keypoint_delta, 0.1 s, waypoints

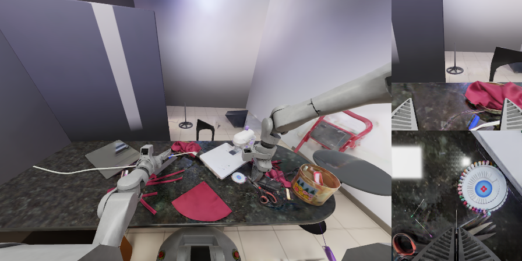R 322 566 435, 0 100 0, 10 0 100, 2. L -219 478 572, 1 30 95, 100 -1 -1, 119. Base. Camera 614, 0 50 86, 100 0 0

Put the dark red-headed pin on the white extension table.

R500498500500500504500500496 L500498500500503499500503499 B500500500
